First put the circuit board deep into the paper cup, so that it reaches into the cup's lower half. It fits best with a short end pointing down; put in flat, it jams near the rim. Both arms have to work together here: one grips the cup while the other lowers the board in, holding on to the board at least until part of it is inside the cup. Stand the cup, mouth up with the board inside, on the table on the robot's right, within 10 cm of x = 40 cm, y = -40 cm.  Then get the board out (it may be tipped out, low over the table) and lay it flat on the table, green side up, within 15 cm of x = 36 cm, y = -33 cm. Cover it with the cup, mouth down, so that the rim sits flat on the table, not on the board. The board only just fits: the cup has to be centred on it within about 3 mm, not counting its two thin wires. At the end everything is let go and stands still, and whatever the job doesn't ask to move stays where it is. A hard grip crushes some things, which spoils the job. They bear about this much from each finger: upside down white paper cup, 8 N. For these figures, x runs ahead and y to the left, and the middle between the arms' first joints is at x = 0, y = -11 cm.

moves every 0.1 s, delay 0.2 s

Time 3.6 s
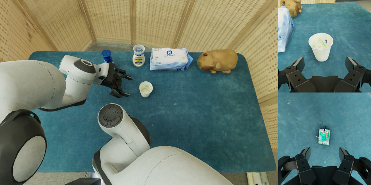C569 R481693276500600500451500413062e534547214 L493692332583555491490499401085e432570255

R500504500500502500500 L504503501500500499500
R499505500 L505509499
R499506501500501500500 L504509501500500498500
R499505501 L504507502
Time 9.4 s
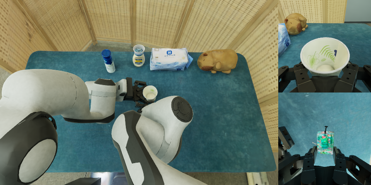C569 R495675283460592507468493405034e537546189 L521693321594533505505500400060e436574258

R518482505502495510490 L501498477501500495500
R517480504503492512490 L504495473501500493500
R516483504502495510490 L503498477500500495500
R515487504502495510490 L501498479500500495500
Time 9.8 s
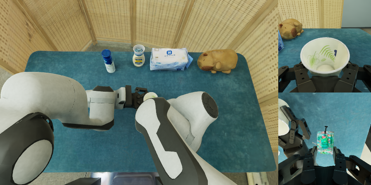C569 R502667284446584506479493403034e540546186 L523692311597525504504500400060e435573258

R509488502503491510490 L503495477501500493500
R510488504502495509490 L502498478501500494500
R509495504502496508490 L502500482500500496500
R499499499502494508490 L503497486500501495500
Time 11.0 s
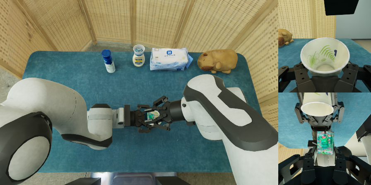C569 R509661287421562500499499400034e546545197 L525692291600510503503499400060e433574259

R496503500501497504490 L501498491
R497501501501498503490 L501498494
L500497497
L500498499
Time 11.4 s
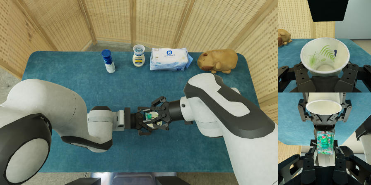C569 R507663287418558498503500400034e546545201 L526692288600509503503499400060e433574258

R499498499 L500498499
R499498500 L500498499
R499499500 L500498499
L500498498
hold
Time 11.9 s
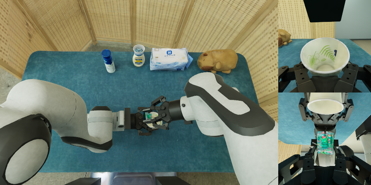C569 R507663287418557498503501400034e546545202 L526692288600509503503500400060e433573258

hold
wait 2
R506511500
R512521500
R515527500
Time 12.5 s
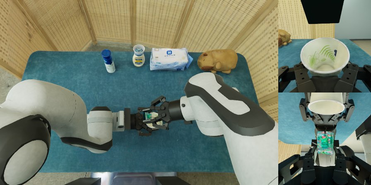C569 R507663287418557498503501400034e547545203 L526691288600509503503499400060e433573258

R513523502
R509517503
R508515502
R507514501
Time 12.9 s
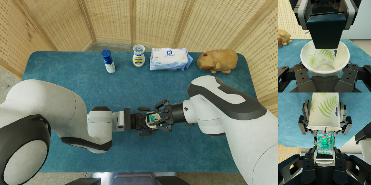C569 R512672286418557498503500400034e548546211 L526691288600509503503499400060e433573258

R506512502
R504506502500500500518
R502502502500500500518
R501500501500500500518
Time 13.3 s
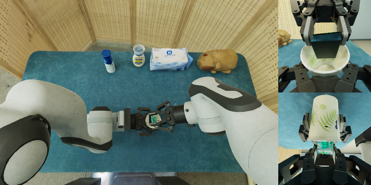C569 R514677287418557498503500400034e549547216 L526691288600509503503499400060e433573258

R501501501500500500512
hold
hold
hold
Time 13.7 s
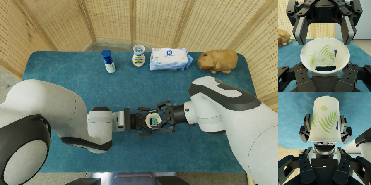C569 R515677287418557498503501400052e550547217 L526691288600509503503499400060e433573258

hold
hold
hold
hold
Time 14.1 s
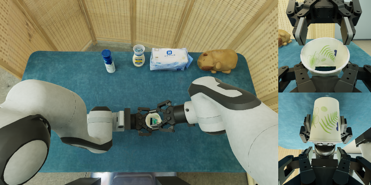C569 R515677287418557498503501400052e550547216 L526691288600509503503499400060e433573258

hold
R513491500
R525483500500500501500
R521484500
R520494498499500501533
R523503498499499501533
R535504500499500502530 L510505500500500505500
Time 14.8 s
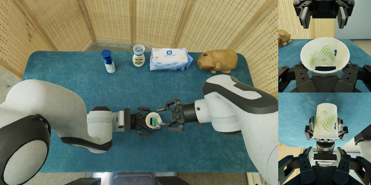C569 R523673287417556499503501400054e552547214 L526691288600509503503499400060e434573257

R538506499500500502521 L520509499500500511500
R519505499500499501513 L519506499500500508500
R516505499 L518504499499500508500
R524505499 L512510502499499510500
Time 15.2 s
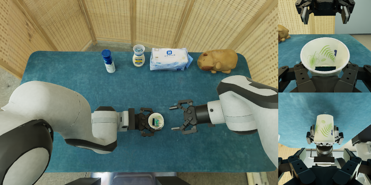C569 R536675286416554498502501400083e556548219 L530693287598518502502500400060e436572256

R533511499500501502500 L520510501500499513500
R528512499500500503500 L525507498499500513500
R517519500 L517510499499499514500
R511522502499499501500 L511511502500499513500
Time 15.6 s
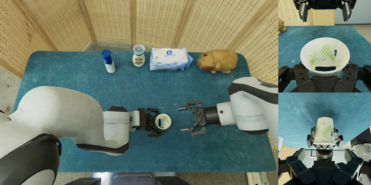C569 R547679286415553499502501400085e560550224 L537697286594533502502500400060e442569252

R508523501 L509511501500499509500
R506521501 L507510499499500505500
R503515502501500501500 L504510501499500503500
R500508502 L502507502
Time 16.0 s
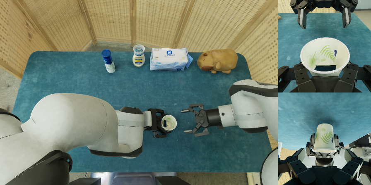C569 R552688285414551497503500400085e565555233 L542700286588548502503500400060e448568248

R501508502 L504504501
R501507501 L503504500
R501508501 L502505500
R500508501500501501500 L502505501
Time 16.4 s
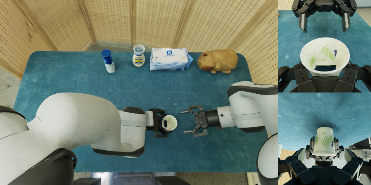C569 R553692285414551497503500400085e567558238 L542702286587550502503500400060e449570249

R500507502 L502505500
R500507502 L503505500
R500506502 L503504501
R500504502 L502503501
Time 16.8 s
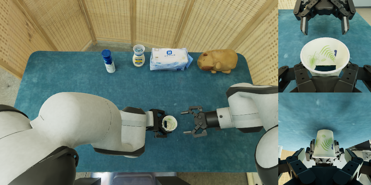C569 R553696285413550498502500400085e569560240 L542704286587550502502499400060e449571250

L501502501
L501502500
R499499501 L502502500
R498499501 L502502500
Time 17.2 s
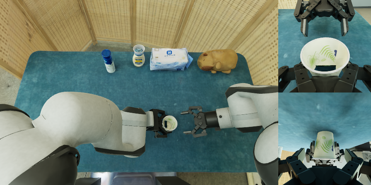C569 R554697285413550498502500400085e569561241 L543704286587550502502499400060e449571250

L501502501
hold
hold
hold
L500500499500500501525
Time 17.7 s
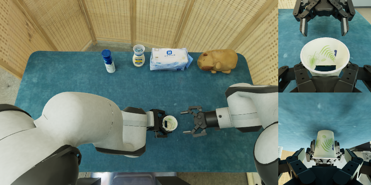C569 R553697286413550498502500400085e569561241 L543705286587550502503500400060e450571250

L499500499500500501525
L499500500500500500522
L499499501500500500513
L480487499
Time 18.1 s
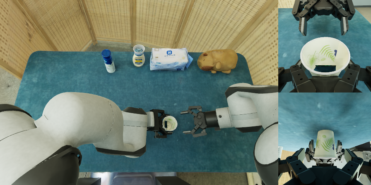C569 R553697286413550498502500400085e569561241 L543705286586550502503500400077e449571250

L462476497
L461459497500500503500
L475453498499500507500
L491448497499501510500
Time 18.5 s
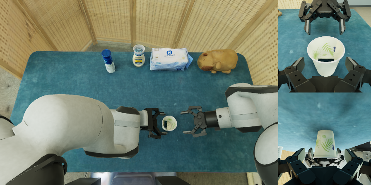C569 R553697286413550498502500400085e569561241 L533698286586551503503500400085e445565244

L491447497499501510500
L486449498499500509500
L485451499499500509500
L488450498499500509500
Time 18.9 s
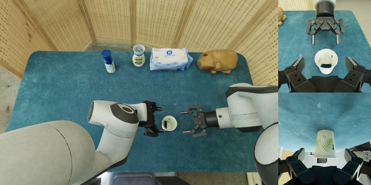C569 R553697286413550498502500400085e569561241 L528676286579561503503500400085e439551223

L488449498499500510500
L492472498499501506500
L495494498
L497510500
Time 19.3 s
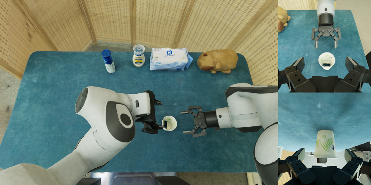C569 R553697286413550498502500400085e569561241 L524654286571570503503501400085e433546203

L499503502
L501498501
hold
hold
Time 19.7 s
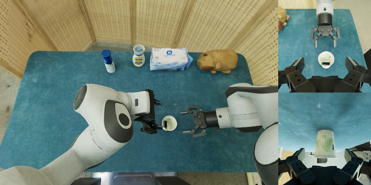C569 R553697286413550498502500400085e569561241 L523655286571571502502500400085e432545202

hold
hold
R489509499
R477518498
R475522498
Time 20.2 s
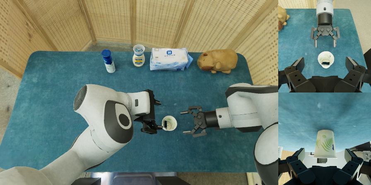C569 R553697286413550498502500400085e569561242 L523655286570571502503500400085e432545202

R479515499
R484505501
R484502499
R486504499
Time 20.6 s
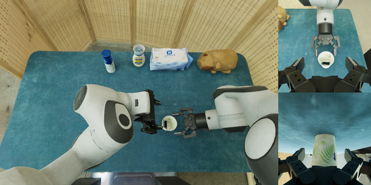C569 R543704285413550498502500400085e568563245 L523655286570571502503500400085e432545202

R493502500
R495502501
R494502500
R492503500
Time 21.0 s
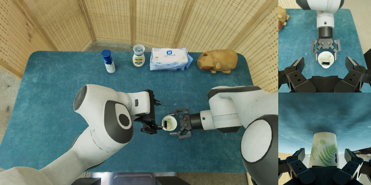C569 R539704285414550498502500400085e566563245 L523655286570571502503500400085e432545202

R492503500
R493502500
R493503499
R495502500
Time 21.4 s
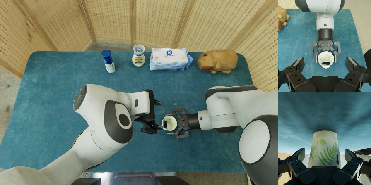C569 R536705285413550498502500400085e565563246 L523655286571571502502500400085e432545202

R498501501
hold
hold
hold
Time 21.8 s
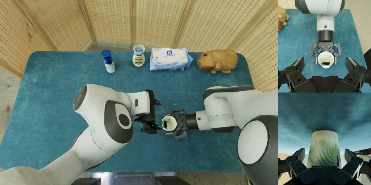C569 R534705285414550498502500400085e565563246 L523655286570571502503500400085e432545202

R500501500500500501475
R500501500500500501475
R500501500500500501478
R501500500500500500487
R500499500500500500495
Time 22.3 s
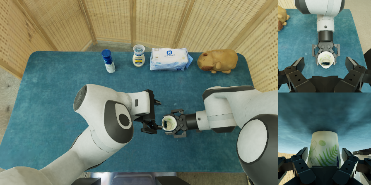C569 R534706285413550498502500400068e565564246 L523655286570571502503500400085e432545202

hold
hold
hold
hold
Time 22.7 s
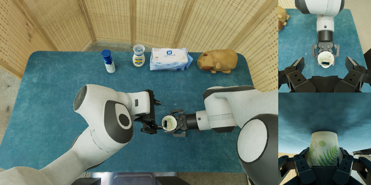C569 R534706285413550498502500400059e565563246 L523655286570571502503500400085e432545201

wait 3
R501499500500499495500 L485498499
R502497500500499489500 L470496497500500502500
R502495500501500486500 L461494495
R499496499501500492500 L478495495
R501499499500501492500 L480497496499500502500
R504501501500501489500 L472498496499500503500
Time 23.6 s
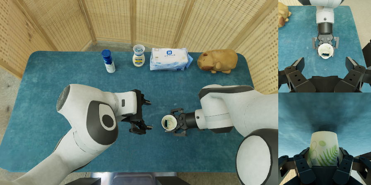C569 R535704285421561498503501400059e560558240 L512653286569572503503501400085e429545194

R502497500501500486500 L463495496
R500496499500499487500 L465494494499500502500
R504500499500500486500 L467496495499501503500
R504501500500500488500 L470496496
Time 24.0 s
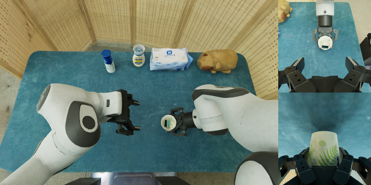C569 R536703285432573499503501400059e555554234 L500652285567574503503500400085e426545187

R502501499501500487500 L468495496499500502500
R503501499501500485500 L467496495
R503502500501500487500 L472496495500500502500
R501501499500500487500 L472496495500501503500
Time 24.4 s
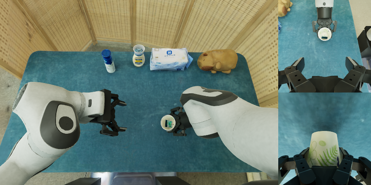C569 R538703285447585499503501400059e551551228 L487650284565576502503500400085e425546180

R505502500500500485500 L469497495499501503500
R503502500500500487500 L474496496
R501501499500500487500 L473496496499500502500
R506503500501500484500 L472497495500500504500
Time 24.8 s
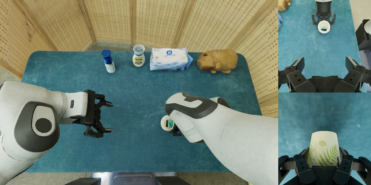C569 R539704285466594499503500400059e547549225 L474648283563578502503500400085e424548174

R504502500501500488500 L477496496
R501501499500500488500 L477496495499501501500
R507501502501500484500 L473498496499501503500
R506502501501500479500 L465495497499500503500
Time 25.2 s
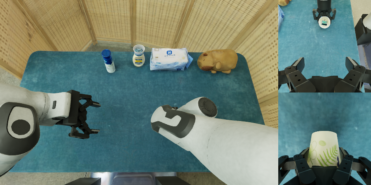C569 R540705285484599500503500400059e545549224 L464647282560580503503501400085e424549170

R503502498501500478500 L468494495500500503500
R507500501502500476500 L472496495499501503500
R509500501502500473500 L472497496499501503500
R509500502503500471500 L474496497499500503500
